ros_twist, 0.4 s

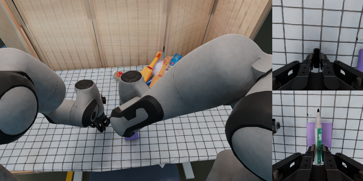R 351 -9 125, 2 7 -100, -1 -100 -7, 14. L 400 145 48, -2 -1 -100, 0 -100 1, 14. Camera -49 -26 826, 66 -3 -75, -8 -100 -3

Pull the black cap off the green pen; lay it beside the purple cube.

right_twist: {linear: {x: 0.002, y: -0.001, z: -0.030}, angular: {x: -0.04, y: 0.00, z: 0.00}}
right_gripper: {position: 0.000}
left_twist: {linear: {x: -0.001, y: 0.002, z: -0.023}, angular: {x: 0.02, y: -0.01, z: 0.00}}
left_gripper: {position: 0.000}
